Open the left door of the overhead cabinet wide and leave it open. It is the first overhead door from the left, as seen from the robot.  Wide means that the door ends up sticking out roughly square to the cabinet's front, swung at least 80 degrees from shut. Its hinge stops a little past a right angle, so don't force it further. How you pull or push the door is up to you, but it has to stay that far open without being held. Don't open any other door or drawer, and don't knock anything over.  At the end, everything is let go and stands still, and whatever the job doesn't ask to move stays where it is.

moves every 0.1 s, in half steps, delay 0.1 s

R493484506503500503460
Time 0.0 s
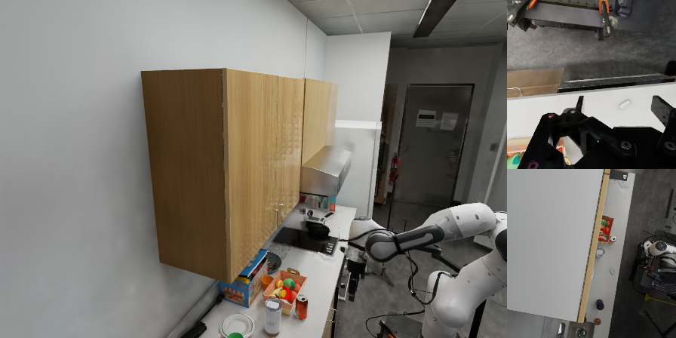C517 R606720502493599485454483413088e714621460

R485468514504500507460
R467430530510500514460
R452396544516502521464
R443374557519502526474
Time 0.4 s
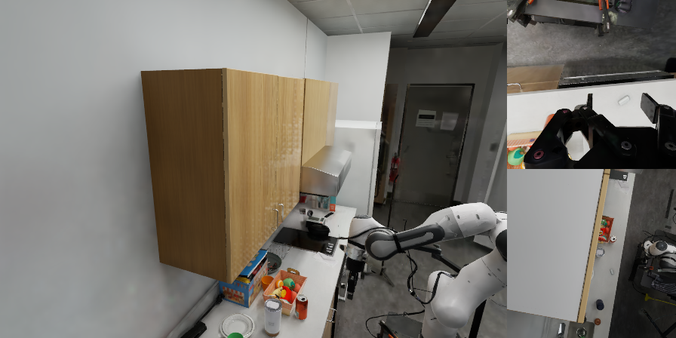C517 R602715504489599487455483412058e715621460

R441366565522502527483
R441366572522502527491
R439370574522502527500
R436374577524502527500
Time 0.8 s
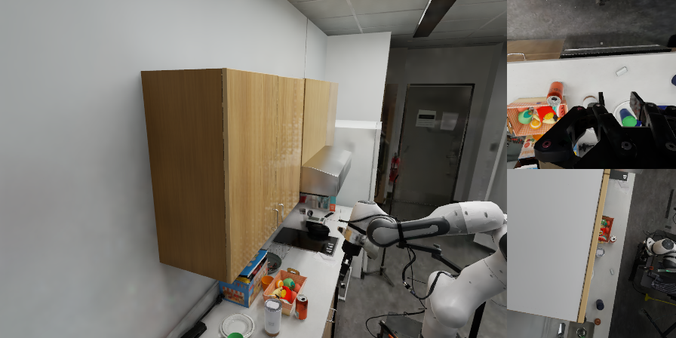C517 R594698511476597496457485411040e716622459

R434378580524502529500
R429384583524502529500
R426388586524500529500
R421392592524500529500
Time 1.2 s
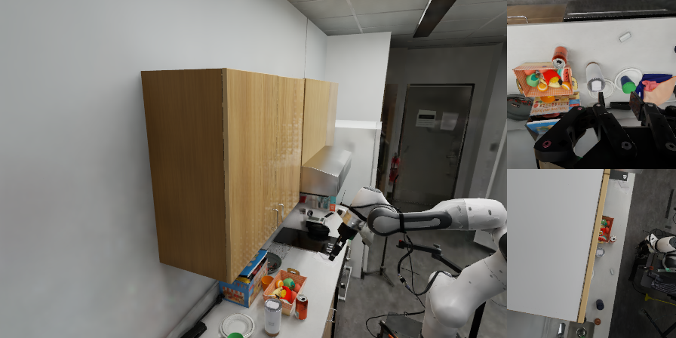C517 R582678521458590508457488410040e715621459

R416396595526500528500
R412402598526502528500
R408406599526502528500
R405412602528502528500
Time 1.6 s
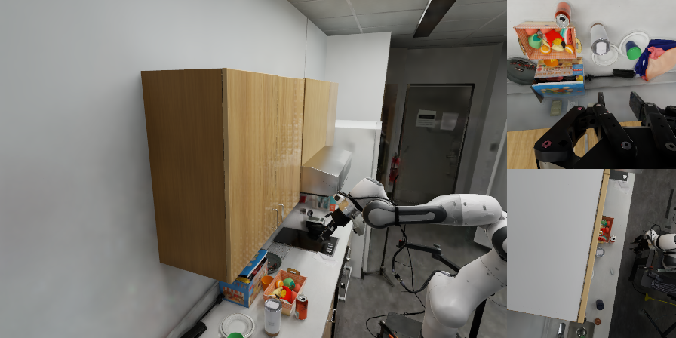C517 R572665531445582517458491410040e711619461

R402414605529502530500
R411430594526500526500
R426446580522500521500
R440460564517500516500
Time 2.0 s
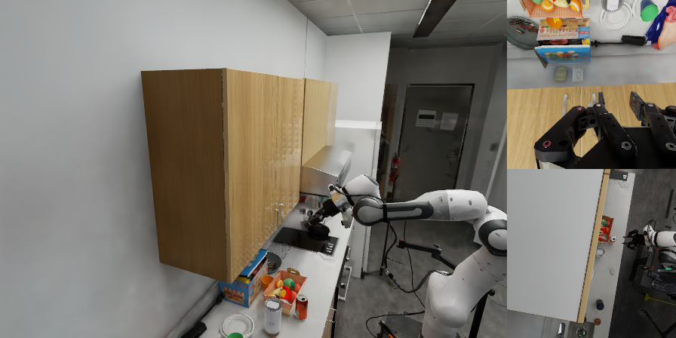C517 R558653545433568529458496410040e703616466

R451466548512498513500
R458470538509498510500
R465472530509498510500
R471476522506498507500
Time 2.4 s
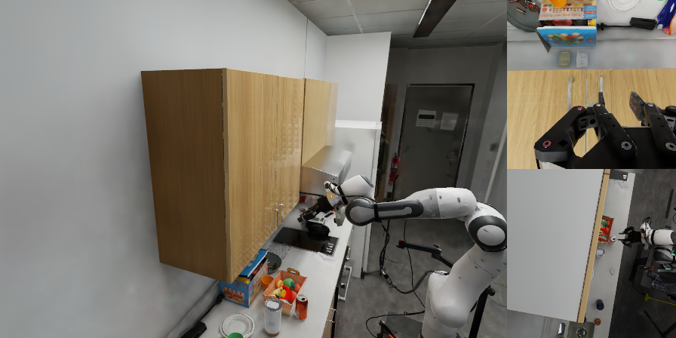C517 R553650550430563532457499410040e698615469

R474480517506498507500
R476482517504498507500
R476482519504498507500
R476482519504498507500
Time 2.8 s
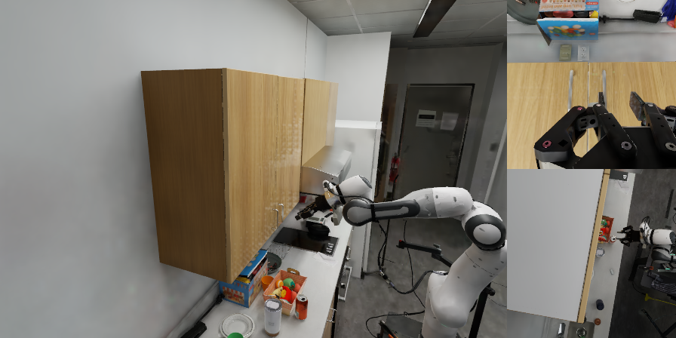C517 R551648552428560534457499410040e696615470

R476482519504496507500
R479484514503496505500
R482486511
R486486508
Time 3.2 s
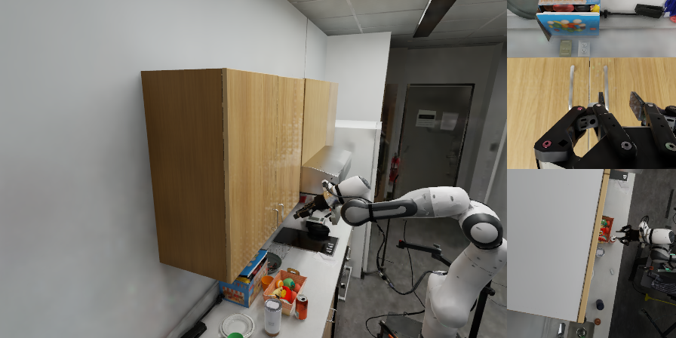C517 R549648554427559535457500410040e695614471

R488486507
R489488507
R489488507
R491490506
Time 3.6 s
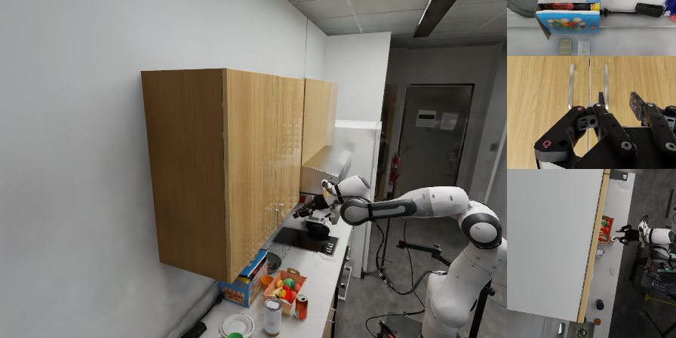C517 R549647554426558535457500409040e694614472

R493494504
R494498502
hold
hold
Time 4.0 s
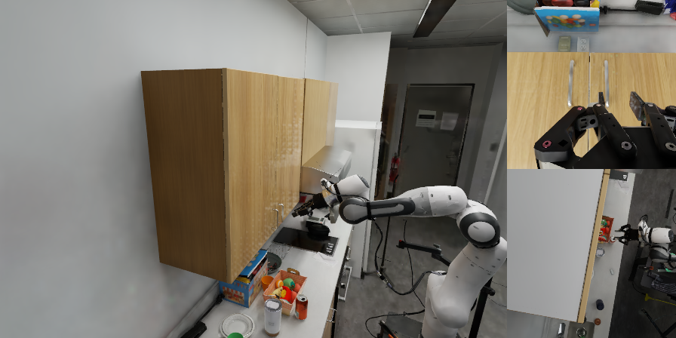C517 R548646555426557534458500409040e693614472

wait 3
R480514511
R457528524
R438538533
R425544539
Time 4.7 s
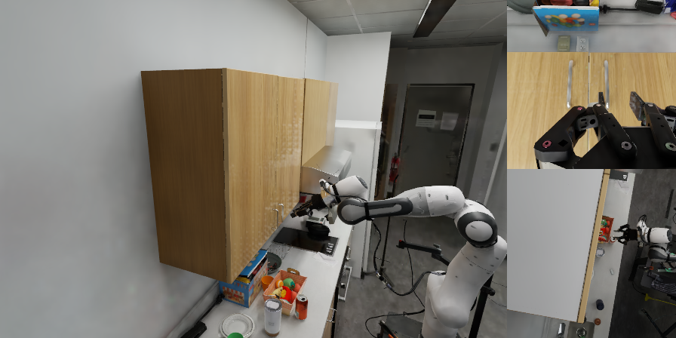C517 R545648556425557534458500409040e691614474

R425542539
R433534535
R442526530
R455516524
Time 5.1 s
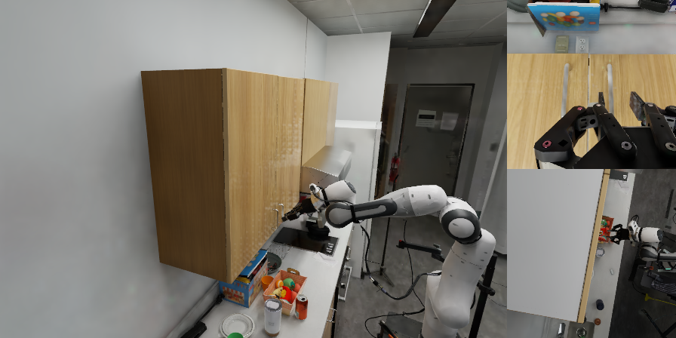C517 R536655561426558534458500409040e681614479

R464510520
R471506516
R476506513
R478506512
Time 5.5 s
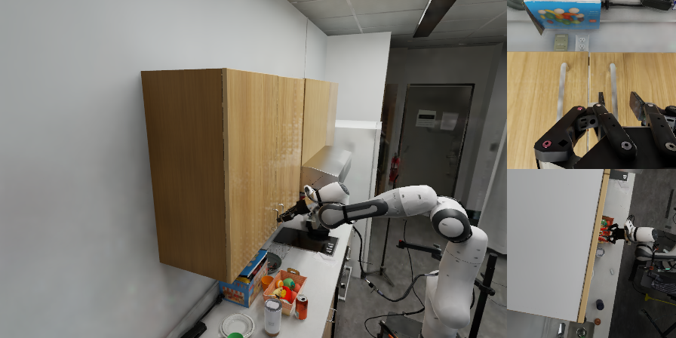C517 R531657563426558534458500409040e675614481

R480506511
R486504508
R486504508
R488504507
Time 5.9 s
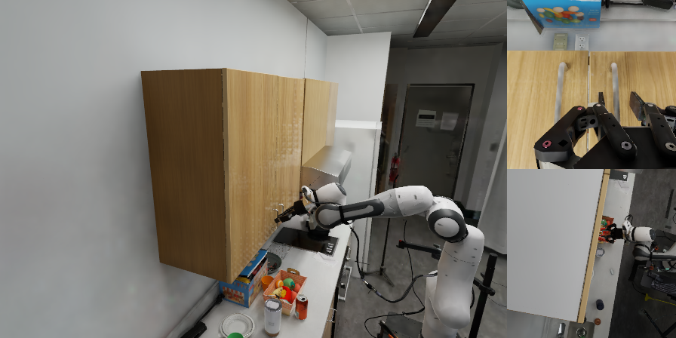C517 R528658564426558534458500409040e672615482

R489502505
R493500504
R497498503
R499498502
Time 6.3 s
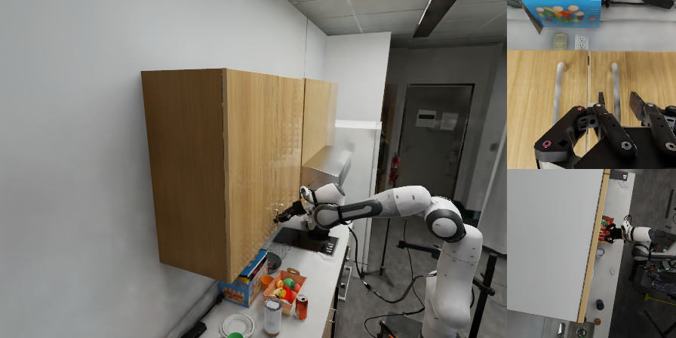C517 R527659565426558534458500409040e671615483

hold
hold
R500498500500500500460
R502498499500500500460
R504500499500500500464
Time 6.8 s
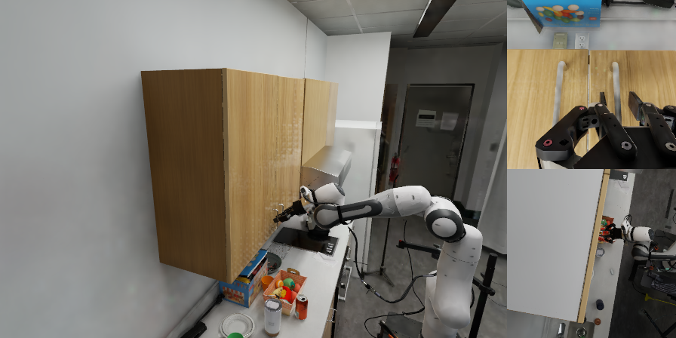C517 R527659565426557534458500409032e671615483

R504500499500500500473
R504500499500500500482
R505500497500500500491
R514500492500502500491
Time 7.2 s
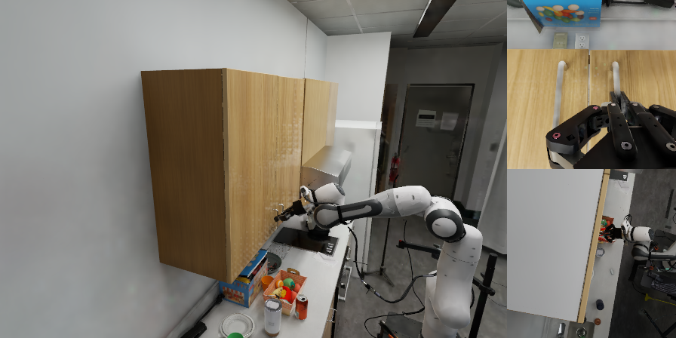C517 R527659565426557534458500409009e671615483

R523500486500504500491
R549500468500508500491
R574500453500512500491
R578500450500512500491
R591500436500512500491
R598500426500512500491
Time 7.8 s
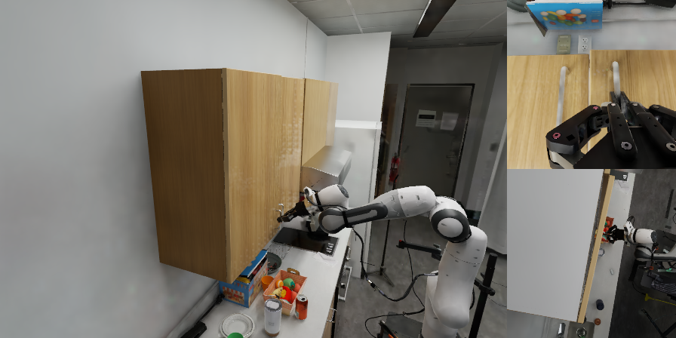C517 R532659563427557538454500411009e676614480

R604500418499514498491
R606500410501514498491
R607500403501516498491
R604500400501516498491
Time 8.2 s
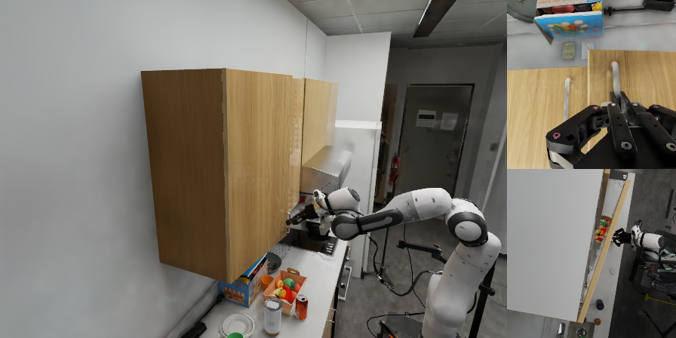C517 R543658554429557542448498415009e687614471

R600500395503516497491
R595500392503516497491
R593500390503516497491
R586500388505518497491
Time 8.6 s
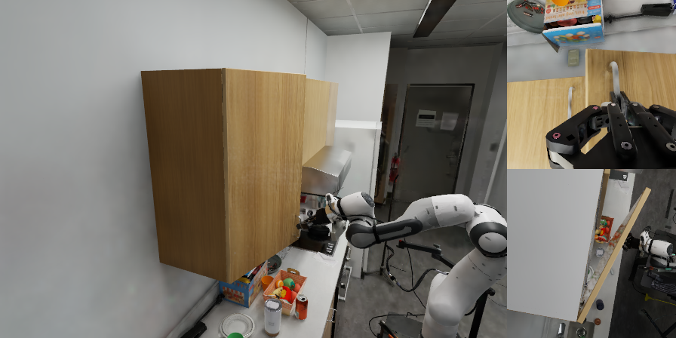C517 R554658543432558546443497418009e698617459

R579500386505518497491
R575500387505518497491
R568500384508518498491
R562500384508518498491
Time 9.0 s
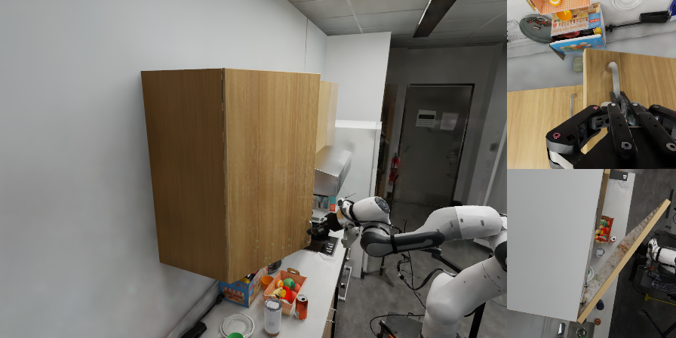C517 R564658529436559550437497422009e708623446

R556500386508518500491
R550500385508518500491
R544500387506518500491
R540500388506518500491
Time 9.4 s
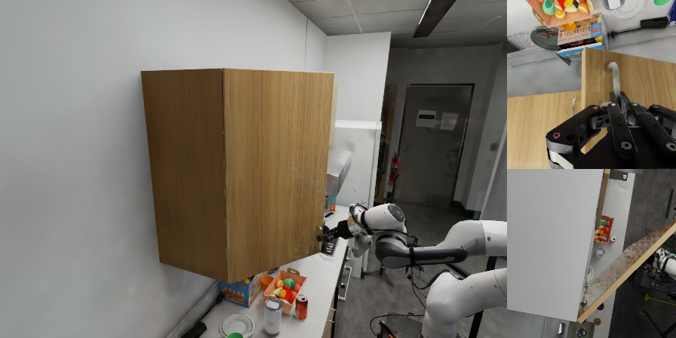C517 R570658517441559554432499427009e716631436

R534500387505518503491
R530500386505516503491
R526500388505516503491
R520500387505516503491
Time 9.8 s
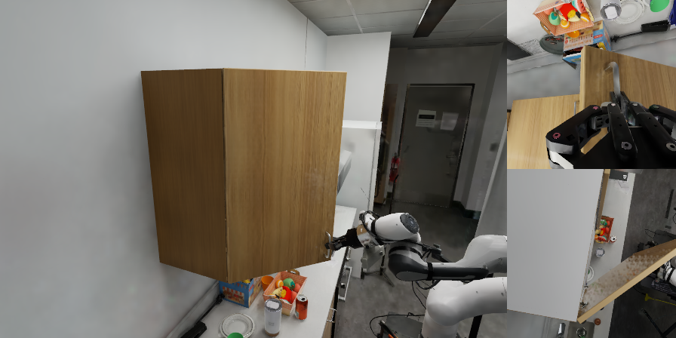C517 R576658500445559560426500433009e723641428

R516500390502518501491
R511500394502518501491
R506500397502520501491
R502502400502520501491
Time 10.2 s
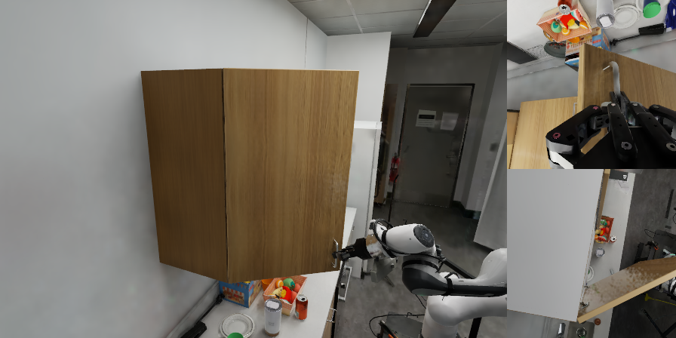C517 R578658486448558563423500436009e726647424

R499502403502522501491
R495502404502522501491
R490502409504524501491
R490502416504526501491
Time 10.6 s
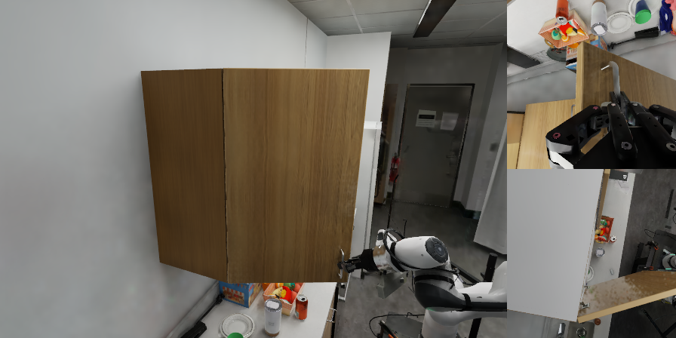C517 R578658469451558565420499440009e726650421

R485502421504528499491
R484502424504528499491
R482502424503528497491
R477502421503528497491
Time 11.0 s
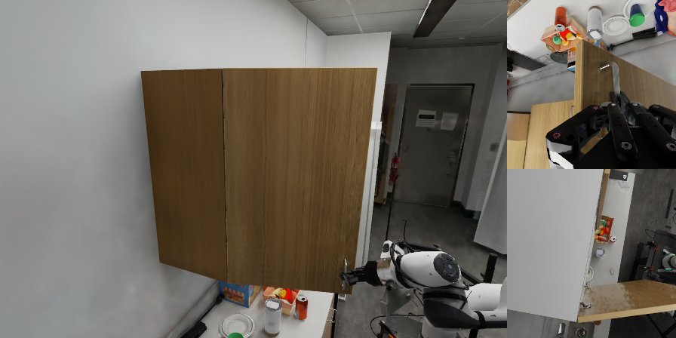C517 R575658452456558569415499447009e720651416

R473502420501528498491
R472502425501526498491
R479502446502524499491
R480504458502522499491
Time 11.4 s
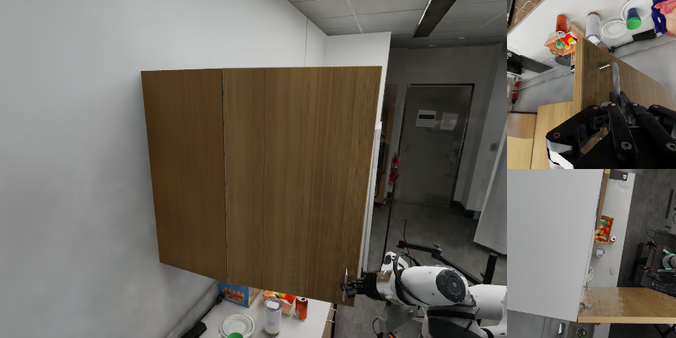C517 R571658441460558571412499452009e713652412

R483504467502522499491
R486504471502520499491
R487504474501520498491
R488504478501518498491
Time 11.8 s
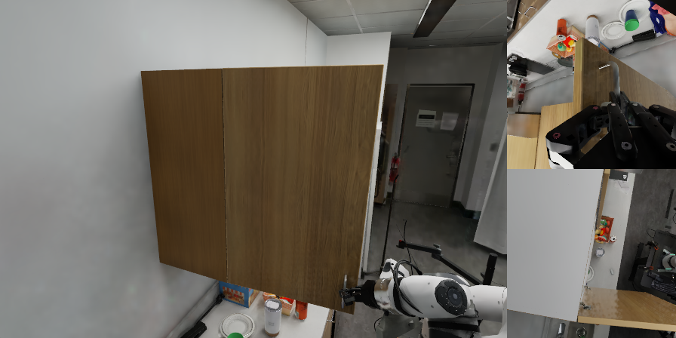C517 R568658434463558573410499455009e707652409

R491504484502516499491
R494504491502516499491
R496504493502514499491
R494504493502516499491
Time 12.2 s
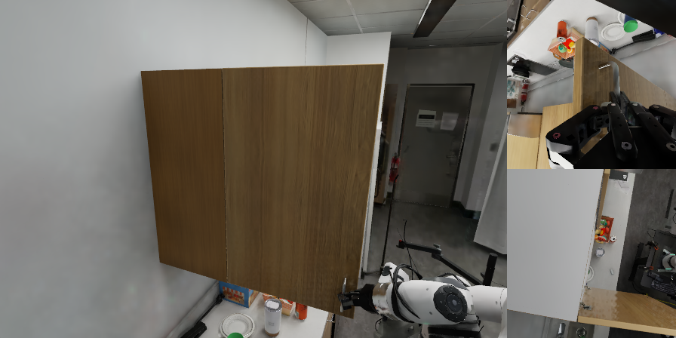C517 R567658431465558574410499457009e703652408

R494504491502516499491
R494504491502516499491
R497504495502514499491
R498504501502514499491
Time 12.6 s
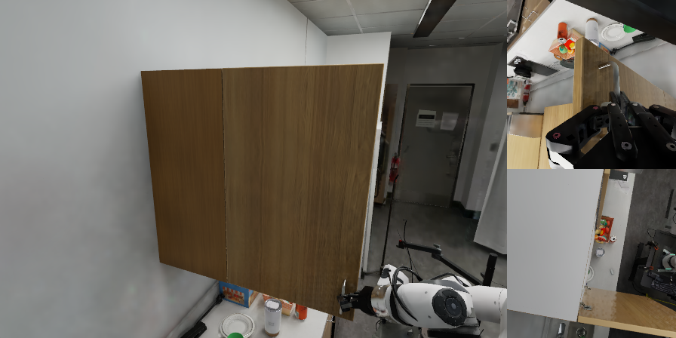C517 R566658429466558574409499459009e701652407

R502504506502512499491
R502504508502512499491
R502504508504512499491
R502504508504512499491
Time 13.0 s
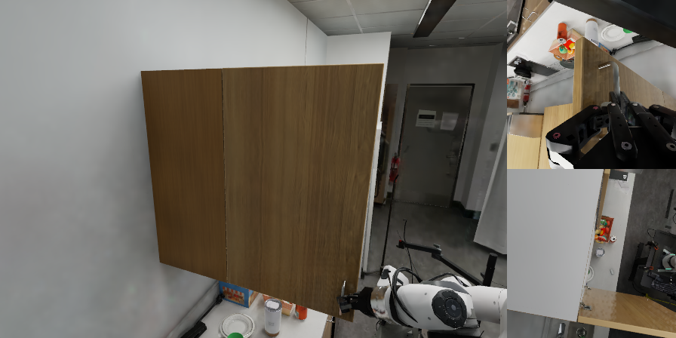C517 R565658428466558574409499459009e700652407

R505504509504512499491
R506504513502510499491
R506504515502508499491
R506504515502506499491
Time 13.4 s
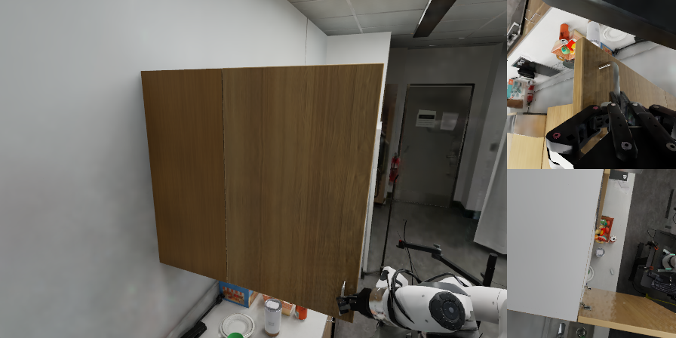C517 R565658427468558575408499462009e698652406

R506504513
R505502505502502499540
R506500498502502499540
R510492475502500499540
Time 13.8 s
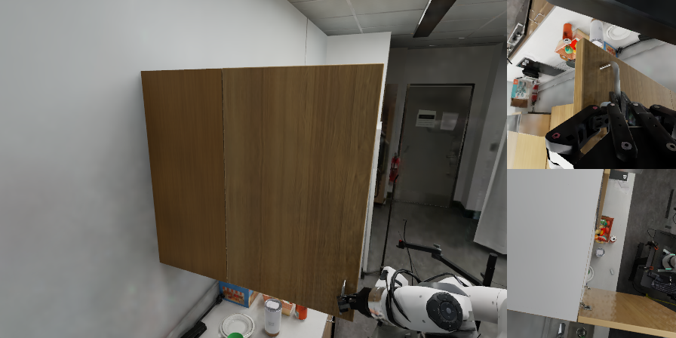C517 R566658429472558577406500465019e697652406

R512482451500496500540
R513474434501494502540
R514470430501494502540
R512474435501494502540
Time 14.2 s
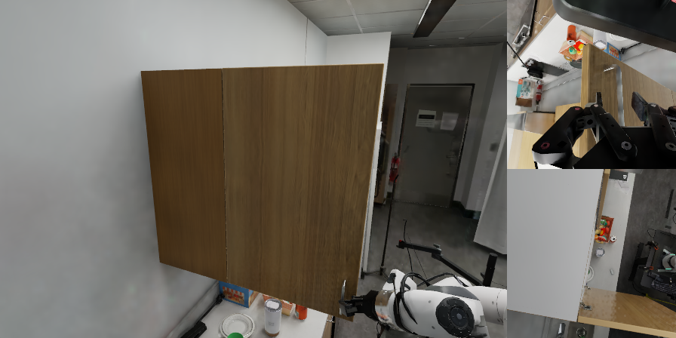C517 R570656422472557577406500466053e697653406

R507478442500496500535
R498486461500496500526
R494488469500496500517
R491490473500496500509
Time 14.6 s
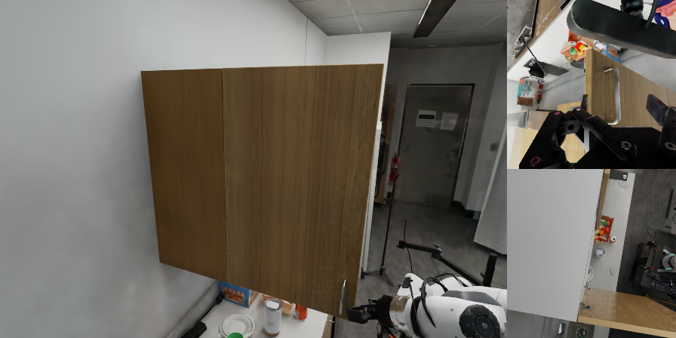C517 R573653415472557577406500466087e697653406

R491492473
R490492472
R490494472498494501500
R490494472498494501500
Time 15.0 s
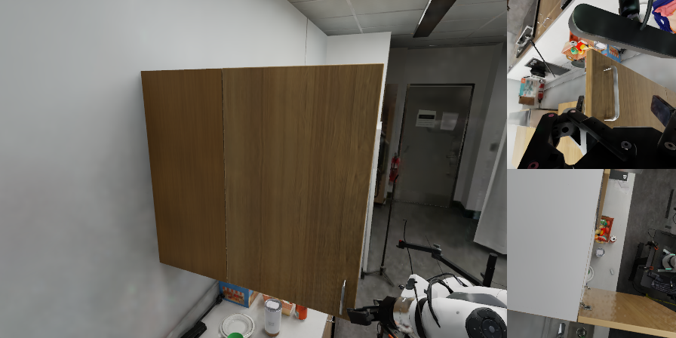C517 R574652413473557578406501466088e695653405

R493494473498494501500
R491496475498494501500
R489500480498494501500
R486502485498494499500
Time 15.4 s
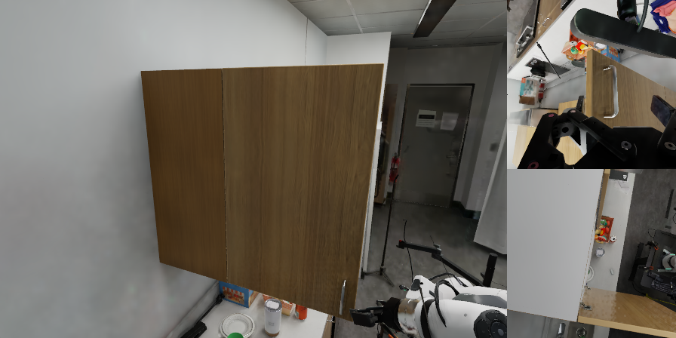C517 R575651411472556578406500466088e695653405

R484504488498494499500
R485504490498494499500
R485504490498494499500
R487504489498494499500
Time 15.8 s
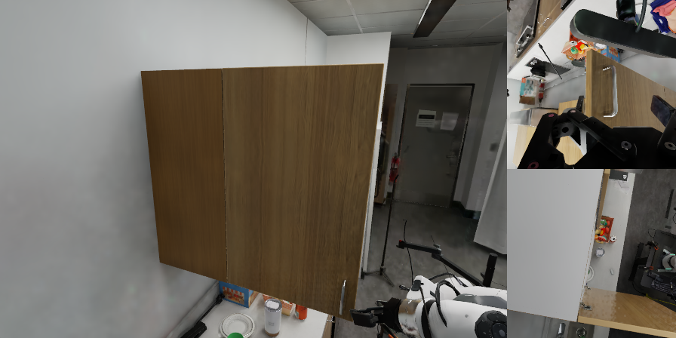C517 R575651410472556578406500466088e694653405

R487504491498494499500
R490504492498494499500
R491502496
R493500498
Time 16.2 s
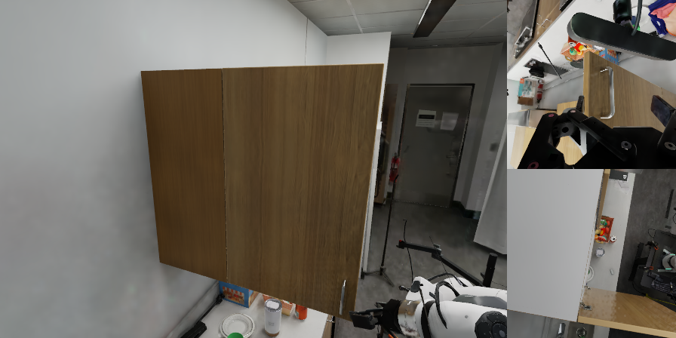C517 R574651409472557577406500465088e694653405

R496500499
hold
hold
hold
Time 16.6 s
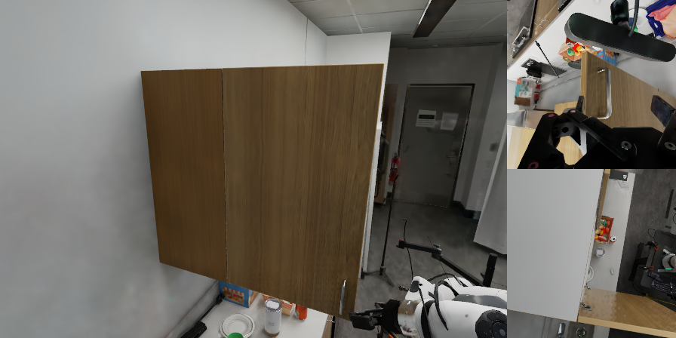C517 R573651409471558576407500464088e694653405

hold
hold
hold
hold
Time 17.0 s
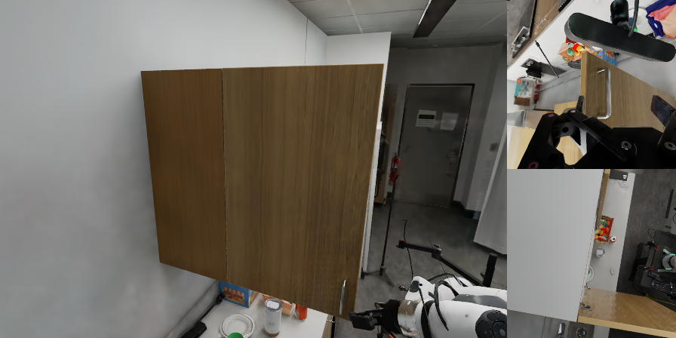C517 R573651409470558576407500464088e694653405

hold
hold
hold
hold
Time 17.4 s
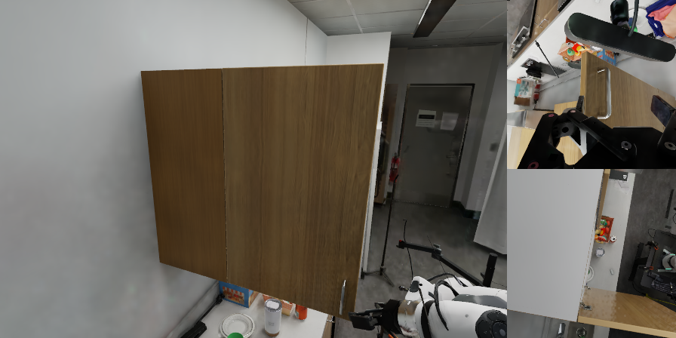C517 R573651409470558576407500464088e694653405

hold
hold
hold
